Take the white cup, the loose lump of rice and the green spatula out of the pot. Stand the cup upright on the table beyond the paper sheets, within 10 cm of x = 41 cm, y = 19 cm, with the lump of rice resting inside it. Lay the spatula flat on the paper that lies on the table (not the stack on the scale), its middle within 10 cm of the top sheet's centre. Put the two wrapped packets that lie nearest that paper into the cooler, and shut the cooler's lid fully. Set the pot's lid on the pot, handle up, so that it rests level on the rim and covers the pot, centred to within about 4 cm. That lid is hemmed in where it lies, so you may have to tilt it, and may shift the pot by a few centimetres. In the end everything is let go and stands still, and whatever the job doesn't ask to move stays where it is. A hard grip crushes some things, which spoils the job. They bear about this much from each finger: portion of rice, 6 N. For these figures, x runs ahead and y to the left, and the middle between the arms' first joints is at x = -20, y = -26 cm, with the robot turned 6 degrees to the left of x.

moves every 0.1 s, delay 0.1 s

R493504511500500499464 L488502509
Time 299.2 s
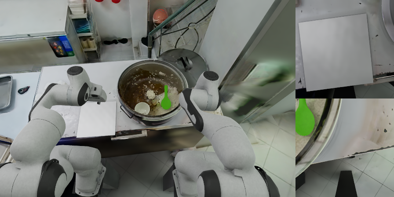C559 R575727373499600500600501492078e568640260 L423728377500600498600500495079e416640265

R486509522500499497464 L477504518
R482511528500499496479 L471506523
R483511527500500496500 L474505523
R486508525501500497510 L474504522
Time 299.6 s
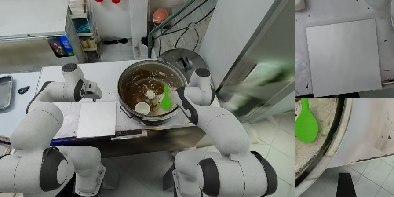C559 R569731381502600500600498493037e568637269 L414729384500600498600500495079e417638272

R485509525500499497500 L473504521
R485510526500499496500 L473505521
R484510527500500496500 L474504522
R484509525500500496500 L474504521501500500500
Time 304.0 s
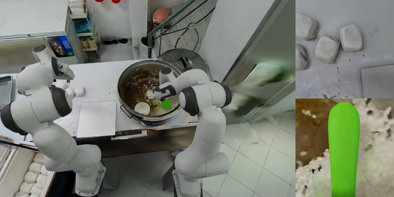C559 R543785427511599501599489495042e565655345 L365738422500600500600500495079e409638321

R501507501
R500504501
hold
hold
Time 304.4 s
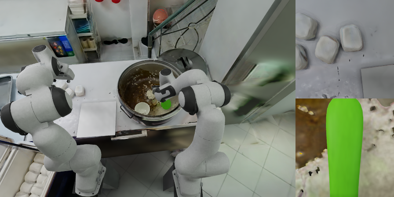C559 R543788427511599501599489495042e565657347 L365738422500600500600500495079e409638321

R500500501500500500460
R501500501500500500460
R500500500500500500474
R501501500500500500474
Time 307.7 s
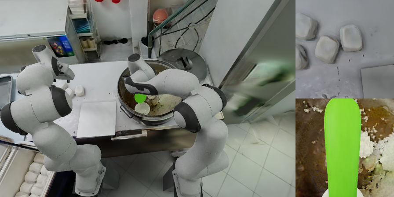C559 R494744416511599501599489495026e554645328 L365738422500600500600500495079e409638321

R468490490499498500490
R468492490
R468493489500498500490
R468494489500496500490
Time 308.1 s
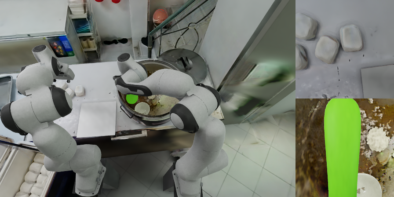C559 R481741412511599501599489498026e550646328 L365738422500600500600500495079e409638321

R469495488500496500490
R468497487500496500490
R469498487500496500490
R469499487499496500490
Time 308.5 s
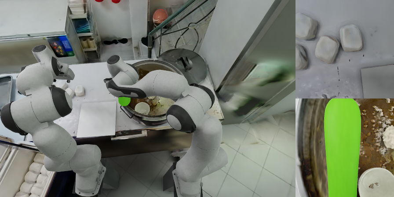C559 R468739407511599502599489504026e546648329 L365738422500600500600500495079e409638321

R469499488499495500490
R468499488500495500490
R469499487500495500490
R468499486500496499490
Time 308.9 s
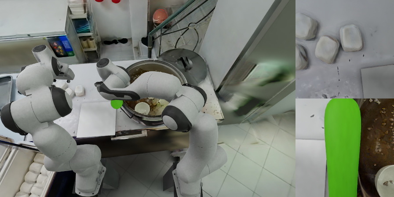C559 R455739402510599503599490511026e541651331 L365738422500600500600500495079e409638321

R468499487500496499490
R469499487500495500490
R469503487499495500490
R470505487499495500490
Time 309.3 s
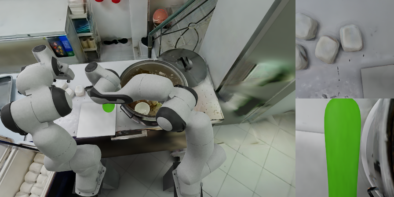C559 R442740396510599504598489518026e534656333 L365738422500600500600500495079e409638321

R469507488499495500490
R472513488500496500490
R475517490500497499490
R477520491500496500490
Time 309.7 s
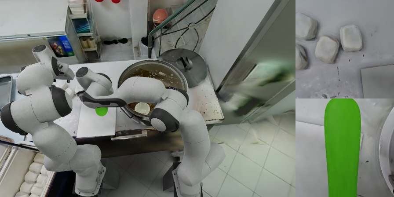C559 R430745391510599504596489525026e528662335 L365738422500600500600500495079e409638321

R480524493
R485527494500498500490
R488529495
R491531497 L493514501500503500500
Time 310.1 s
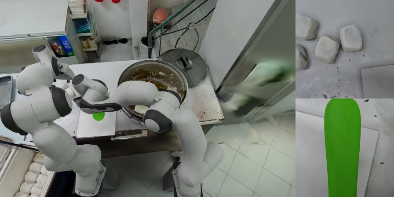C559 R422758388511599504595489528026e521670337 L365738422500600500600500495079e409639323

R495531499500499501490 L487527502500506500500
R498531500 L484534503500507500500
R498532499 L485531504501507500500
R498532499 L486528504501508500500
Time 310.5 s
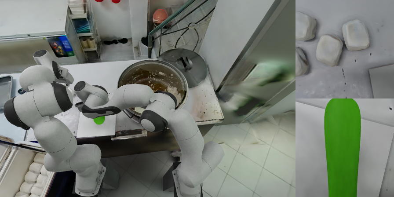C559 R421770388510599504595489529026e518676339 L361748422500600499599500486079e407641329

R498531499 L485529502500507500500
R498532500 L485531503500507500500
R498531500 L486529504501507500500
R498528500 L487527503501506500500
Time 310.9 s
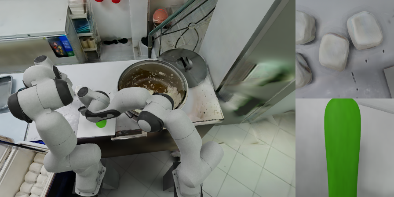C559 R422786388510599504595489529026e515683341 L354762423500600499597500474079e404646337

R498516499 L492517502500504500500
R498512500 L494512503500503499500
R498511500 L494511502501504499500
R498515500 L492515500501504499500
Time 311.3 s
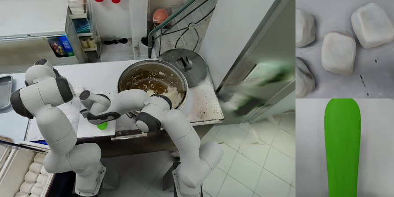C559 R421792388510599504595489529026e514687341 L351768424500600499595500469079e402650342

R498513500 L495513501
R498507500 L498508502500502500500
R498505499 L497506502
R499506499 L496507501500502500500
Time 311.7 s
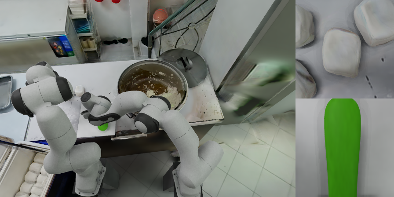C559 R421797388510599504595489529026e512690342 L349773424500600500594500466079e400652345

R499507500 L496507501
R499506500 L497507501
R498505500 L498505501501501500500
R498502499 L499502501
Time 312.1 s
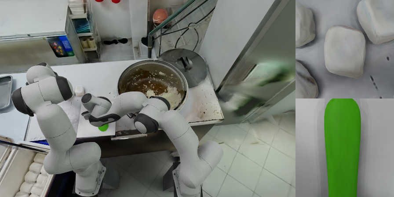C559 R422800388510599504595489529026e512692342 L347776424500600499593500464079e399654346

R498502499
R498502499
R498502499
R498501499
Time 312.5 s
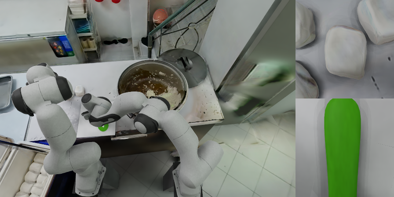C559 R422800388510599504595489529026e512692342 L347776424500600500593500464079e399654346

R498501499
R498501499
R498502499
R499502499
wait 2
R499501499500500500520
R499501499500500500520
R499501499500500500520
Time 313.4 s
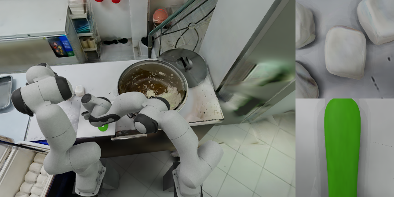C559 R421800388510599504595489529041e512692342 L347776424500600500593500464079e399654346

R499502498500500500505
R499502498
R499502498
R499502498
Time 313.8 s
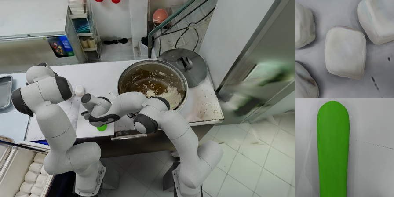C559 R421800388510599504595489529046e512691342 L347776424500600500593500464079e398654347

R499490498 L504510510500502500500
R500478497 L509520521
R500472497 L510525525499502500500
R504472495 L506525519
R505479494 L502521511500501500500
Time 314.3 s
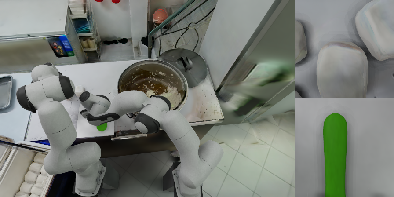C559 R421792388510599505595489529046e513687341 L351784431500600499592500461079e398660353

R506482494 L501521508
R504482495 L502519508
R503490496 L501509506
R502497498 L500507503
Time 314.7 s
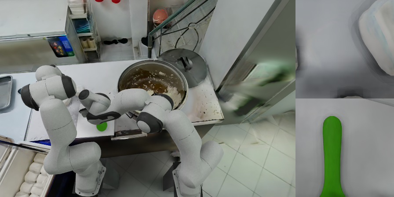C559 R422786386510599505595489529046e515681340 L351792434500600500592500460079e397665357

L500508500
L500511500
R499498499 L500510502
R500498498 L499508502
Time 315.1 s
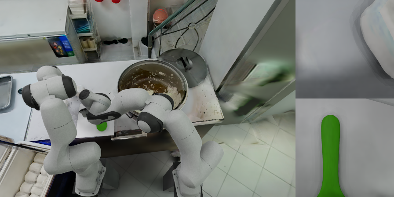C559 R423786386510599505595489529046e515681340 L352795435500600500592500460079e396667359

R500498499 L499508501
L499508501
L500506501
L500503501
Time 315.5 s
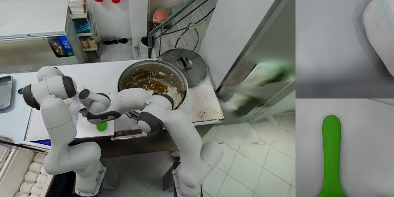C559 R423785386510599504595489529046e515681340 L351798435500600500592500460079e396669360

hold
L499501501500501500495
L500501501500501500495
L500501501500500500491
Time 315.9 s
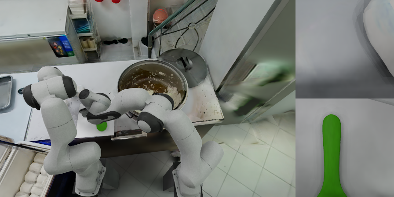C559 R423785386510599504595489529046e515681340 L351798435500600500591500459072e395669360

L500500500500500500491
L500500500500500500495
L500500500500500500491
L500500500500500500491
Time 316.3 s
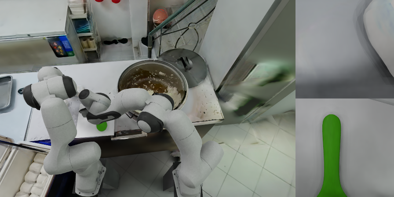C559 R423785386510599504595489529046e515681340 L351798435500600500591500460056e395669360

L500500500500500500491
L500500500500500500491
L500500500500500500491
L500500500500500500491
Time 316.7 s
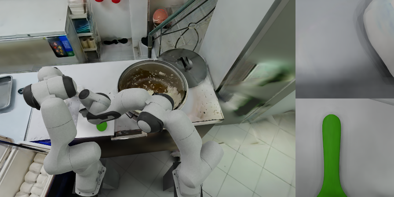C559 R423785386510599504595489529046e515681340 L351798435500600500591500460032e395669360

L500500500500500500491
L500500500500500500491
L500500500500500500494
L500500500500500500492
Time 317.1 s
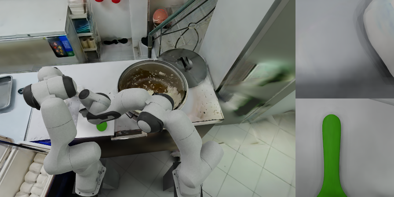C559 R423785386510599504595489529046e515681340 L351798435500600500591500460018e395669360

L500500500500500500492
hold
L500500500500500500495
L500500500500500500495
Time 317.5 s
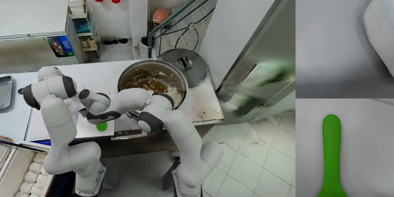C559 R423785386510599504595489529046e515681340 L351798435500600500591500460004e395669360

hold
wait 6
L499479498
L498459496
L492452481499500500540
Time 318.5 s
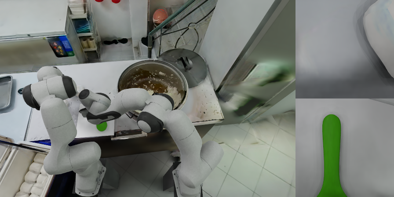C559 R423785386510599504595489529046e515681340 L351791435501600501592500460000e396666357

L488463469499500500540
L486480465499500501540
L489484472500501501540
L492485478500501501532
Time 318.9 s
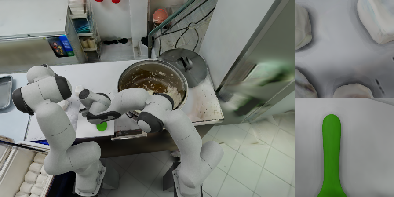C559 R423785386510599504595489529046e515681340 L346779424500600500592499460054e397656348

L496492487500500500517
L495494489
L496494490
L496492487
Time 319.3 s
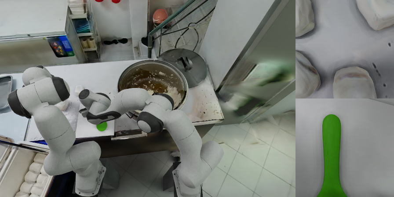C559 R423785386510599504595489529046e515681340 L344776418500600500592500460077e397652343

L496493488
L498495492
L498497494
L497496493
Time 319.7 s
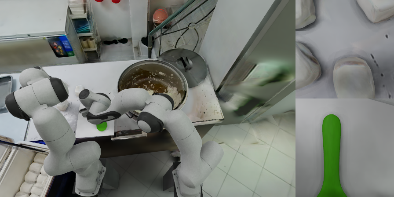C559 R423785386510599504595489529046e515681340 L342774415500600500592500460077e397650341

L497495492
L497495492
L499497495
L500499498
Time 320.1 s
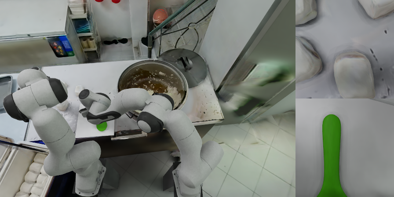C559 R423785386510599504595489529046e515681340 L341772412500600500592500460077e397649339

hold
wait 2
L504514497500498500500
L508528495500495500500
L509534495500495501500
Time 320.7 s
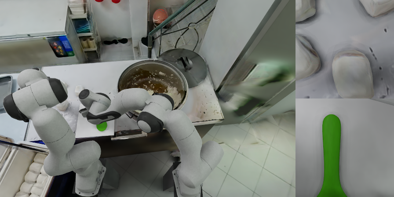C559 R423785386510599504595489529046e515681340 L342775411501600499592499462077e397650340

L506530498500496501500
L503524500
L502523499501498500500
L501520500
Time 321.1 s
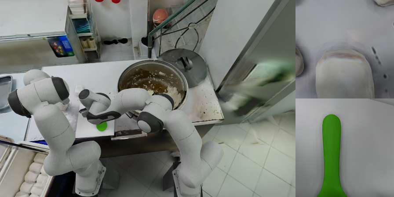C559 R423785386510599504595489529046e515681340 L345788410500600499594500466077e395654345

L501510500
L500507500
L500508500
L500511501
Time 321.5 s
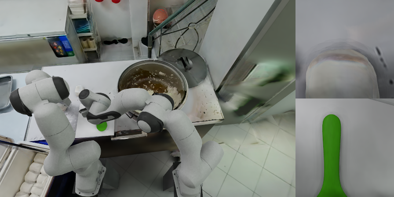C559 R423785386510599504595489529046e515681340 L345792410499600499594500467077e394657348

L500510501
L499507501
L499507500
L500507501
